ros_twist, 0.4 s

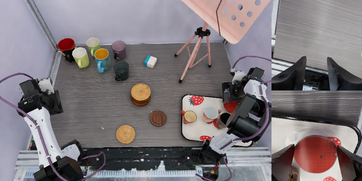R 275 -479 60, 37 -5 -93, 0 -100 5, 74. L 179 391 176, 48 13 -87, 27 -96 1, 38. Camera -172 10 951, 50 2 -86, -1 -100 -2

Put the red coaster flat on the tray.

right_twist: {linear: {x: -0.036, y: 0.030, z: -0.068}, angular: {x: 0.11, y: 0.16, z: -0.01}}
right_gripper: {position: 0.068}
left_twist: {linear: {x: 0.000, y: 0.000, z: 0.000}, angular: {x: 0.00, y: 0.00, z: 0.00}}
left_gripper: {position: 0.038}
